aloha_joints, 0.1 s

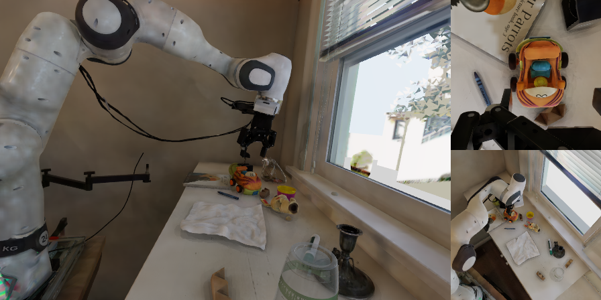R joints 16 20 -11 -87 17 103 77, 637 134 129, -8 22 -97, 97 25 -3, 88. Camera 303 -588 253, 30 94 -14, 95 -29 9
[0.277, 0.343, -0.189, -1.523, 0.295, 1.791, 1.352, 1.00]

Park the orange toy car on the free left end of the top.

[0.278, 0.323, -0.189, -1.560, 0.306, 1.804, 1.354, 1.00]
